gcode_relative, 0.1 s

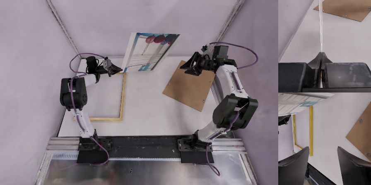R 407 -252 249, 58 62 -53, 4 -68 -74, 56. L 477 163 171, 24 -97 -5, -94 -22 -25, 1. Camera -120 10 856, 51 3 -86, 1 -100 -3

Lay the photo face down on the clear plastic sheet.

T1 G91 G1 X9.2 Y2.3 Z-6.7 A3.7 B0.8 C1.3 S56.2
T2 G91 G1 X-0.1 Y-0.2 Z0.4 A1.4 B-7.0 C-0.2 S0.0
